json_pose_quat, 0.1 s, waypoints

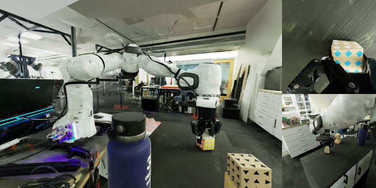R 598 -28 398, 0 0 -100, 97 24 0, 52. Camera 346 -535 669, -8 99 -11, 100 8 0
{"arm": {"position": [0.598, -0.028, 0.398], "rotation": [0.001, -0.617, -0.787, -0.002], "gripper": 0.052}}

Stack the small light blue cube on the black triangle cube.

{"arm": {"position": [0.595, -0.029, 0.472], "rotation": [0.002, -0.614, -0.790, 0.000], "gripper": 0.012}}
